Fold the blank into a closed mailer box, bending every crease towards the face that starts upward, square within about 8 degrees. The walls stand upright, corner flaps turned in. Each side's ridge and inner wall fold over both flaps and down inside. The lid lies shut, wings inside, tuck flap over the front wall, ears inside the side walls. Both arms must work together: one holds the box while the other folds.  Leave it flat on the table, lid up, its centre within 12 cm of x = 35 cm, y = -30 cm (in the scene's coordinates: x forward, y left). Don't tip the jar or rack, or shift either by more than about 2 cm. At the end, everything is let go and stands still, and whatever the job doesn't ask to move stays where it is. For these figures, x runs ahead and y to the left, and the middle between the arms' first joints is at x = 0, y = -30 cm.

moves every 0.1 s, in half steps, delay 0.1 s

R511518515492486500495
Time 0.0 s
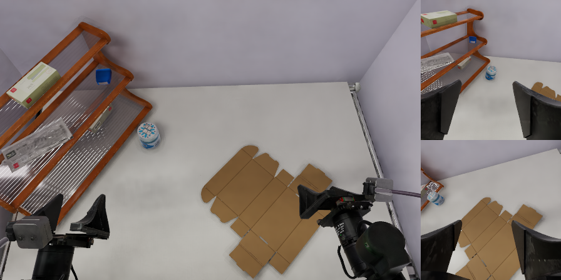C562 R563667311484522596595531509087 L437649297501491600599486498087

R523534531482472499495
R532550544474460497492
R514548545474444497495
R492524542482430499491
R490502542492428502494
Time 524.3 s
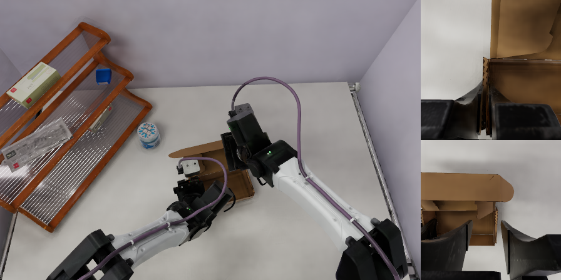C562 R521698343485582556596498529051 L487724323477564573596501529008

R498506502
hold
hold
R500496502
R500498504
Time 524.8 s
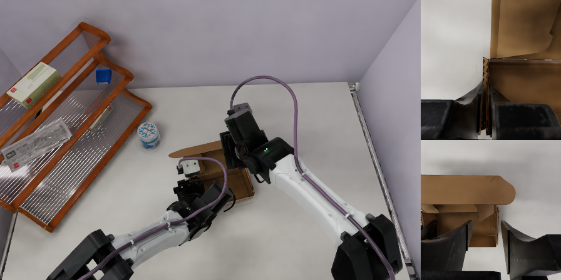C562 R521699343486583554596499528051 L487724323477564573596501529008

R500498502
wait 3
R498508506
R497518512
R495528518
R495534522502500502500
R493530524
R493524522
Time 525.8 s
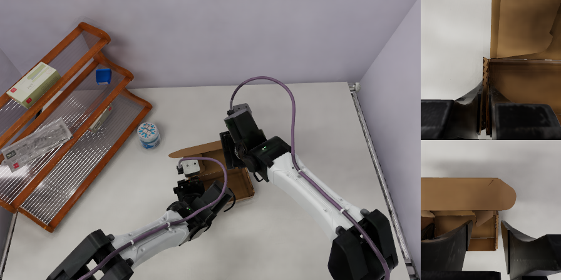C562 R521702344486584553596499527051 L487724323477564573596501529008

R493522518
R495526516
R501522512502498500491
R508516508502498500491
R512510505502498500487
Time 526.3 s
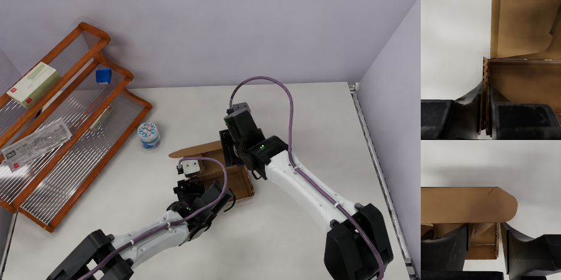C562 R520705348485583554596500526046 L487724323477564573596501529008

R512506501502498500493
R512506497502496498489
R512504493500496498493
R514502491500496498483
R517498489500496498487
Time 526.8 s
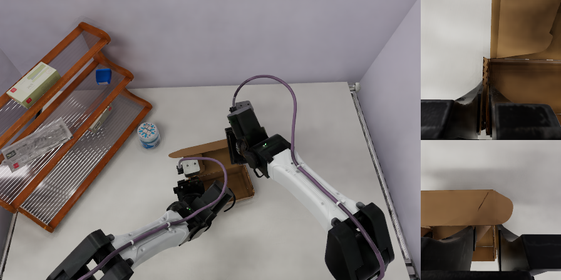C562 R522705349485582555597501525028 L487724323477564573596501529008

R519498487500496496482
R519496487500496496490
R515496485502496496494
R513496485
R513496485
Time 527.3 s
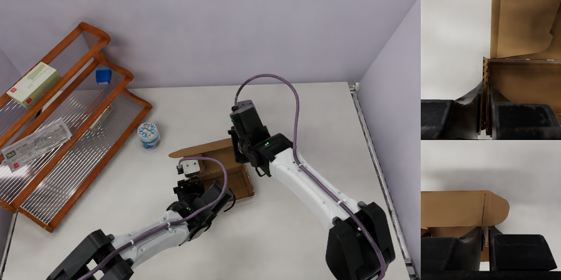C562 R523705349485583554597501525008 L487724323477564573596501529008

R511492486
R511490488
R506488490
R504488498
R500494502
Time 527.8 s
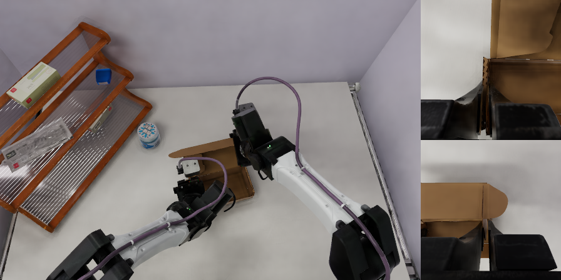C562 R524704347485583554596500527008 L487724323477564573596501529008

hold
R500506500
R502506500
R502504502
hold
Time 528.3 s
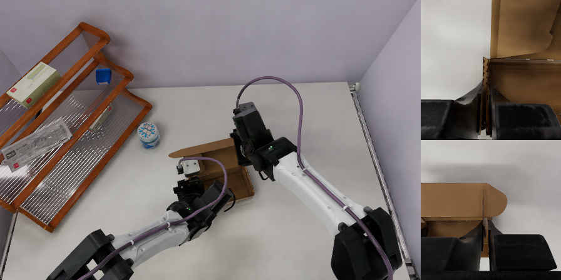C562 R524704347485582555596500527008 L487724323477564573596501529008

hold
hold
R500502502498500500516
R500502502498500500516
R500502500498500500511
hold
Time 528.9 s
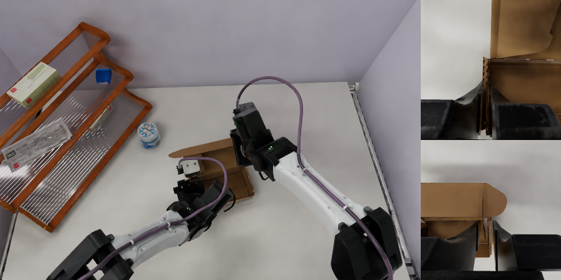C562 R524704347485582555596500527023 L487724323477564573596501529008

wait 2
R500494496
R500486490
R500486490
R498484494
R500482498
R498482500
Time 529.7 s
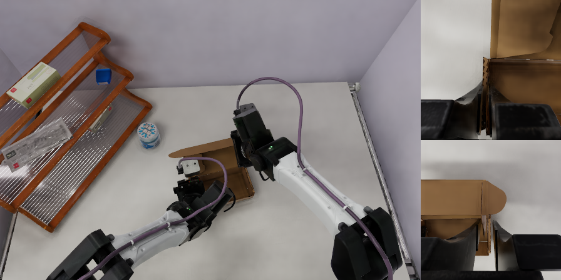C562 R525704346486583554596499527023 L487724323477564573596501529008

R498480500
R496480500
R498482502
R498484502
R498486500
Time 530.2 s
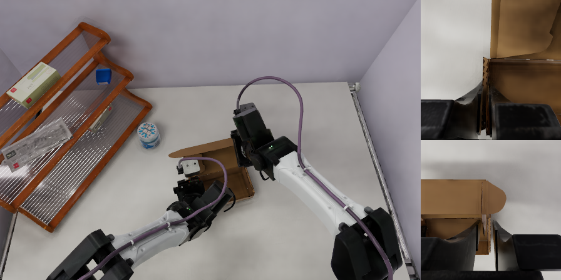C562 R525704346486583553596499527023 L487724323477564573596501529008

R498488500
R500490500
R500492500
hold
hold
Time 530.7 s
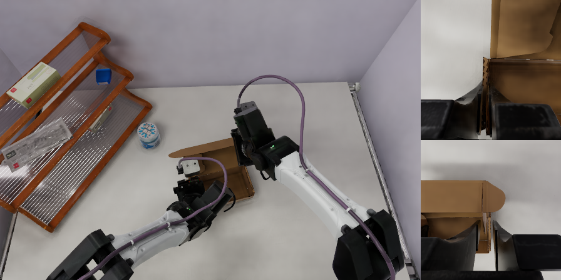C562 R525702347485583554596499527023 L487724323477564573596501529008

R500504500
R500504500
R500506500
R500504500
R500504500
R500504500
R498504500
R498504500
R498504500
R500504500
R500504500
R502494492
R503484486
R505476478
R507466472500500502500
R515466489499496514493
R518474503497492526493
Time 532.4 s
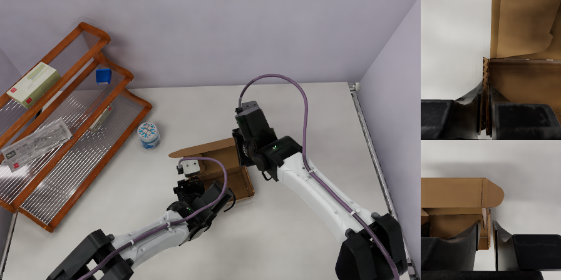C562 R526699345484582555596500527022 L487724323477564573596501529008

R523490515492488534490
R529502525490486538494
R517506523492482538492
R505506520494476540500
R491518524494474540500
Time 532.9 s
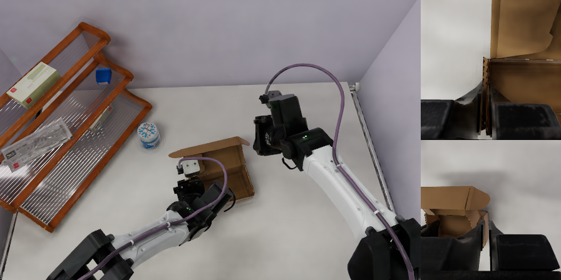C562 R534694351468578553594521526007 L487724323477564573596501529008

R483532525492474538500
R479542527492476534500
R477540519493480524500
R479526521497484522494
R477512521501484520494
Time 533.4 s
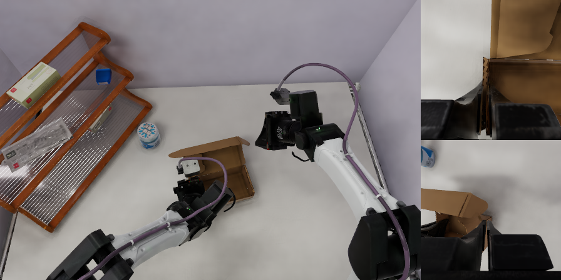C562 R535698355450573546586540531003 L487724323477564573596501529008

R481510525503486520500
R485514527501488518500
R489518526501488518500
R489518526499488518500
R487516519501490516500
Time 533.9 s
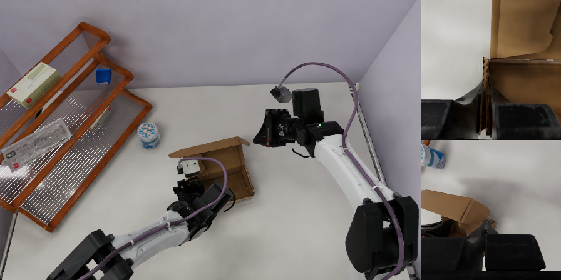C562 R533699358441568543580549534000 L487724323477564573596501529008

R487512515501490512500
R488508509502492508500
R488510507502494506500
R488512505500494504500
R490512506500494504500
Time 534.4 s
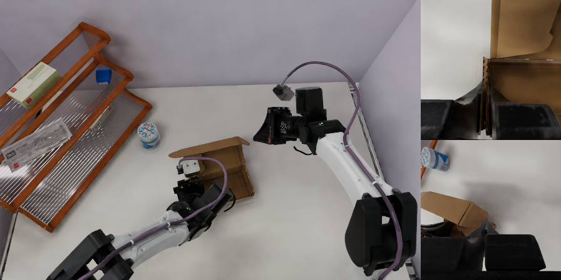C562 R534699360437565542578552535000 L487724323477564573596501529008

R492514504500494504500
R494508502
R496500502
hold
hold
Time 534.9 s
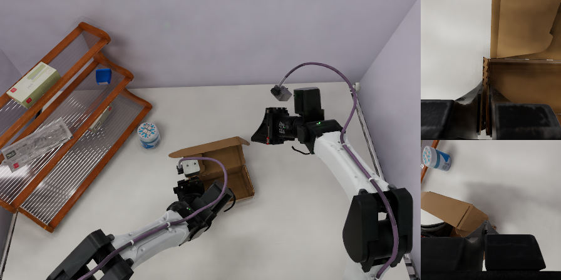C562 R532700360435564541576554537000 L487724323477564573596501529008

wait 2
R498504496498500498500
R494508492
R490512490498502496500
R487516485496502496500
R485520481496502496500
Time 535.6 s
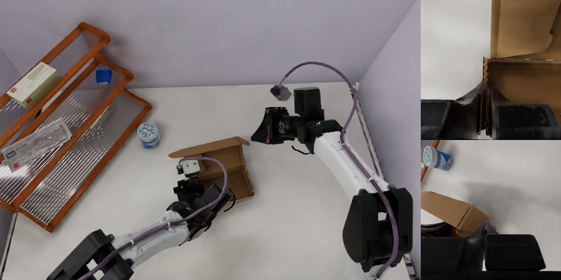C562 R532700360434563541575554538000 L487724323477564573596501529008

R485524477494502496500
R489528477494504496500
R491526478492506496500
R491522478494506496500
R489518479494506496500
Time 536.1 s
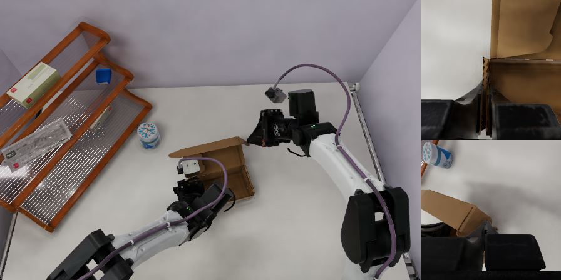C562 R529702359434563540575553540000 L487724323477564573596501529008

R489516477494506496500
R491512480494506496500
R495510482494506496500
R499508482494506498500
R501508484494506498500
